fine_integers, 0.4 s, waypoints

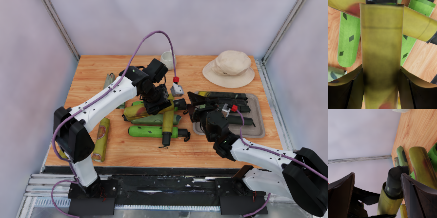R 319 -111 197, 98 17 -14, -13 -4 -99, 70. L 301 44 169, 16 -32 -93, -96 -26 -7, 43. Camera -110 -2 859, 51 1 -86, -1 -100 -2
31883,-11107,19685,-14107,11621,-10320,6960,30071,4355,16931,23186,-18058,4898,4340

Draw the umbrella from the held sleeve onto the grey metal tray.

32342,-11139,19692,-14021,12031,-10428,6971,29248,3859,19189,22489,-18341,5527,2377
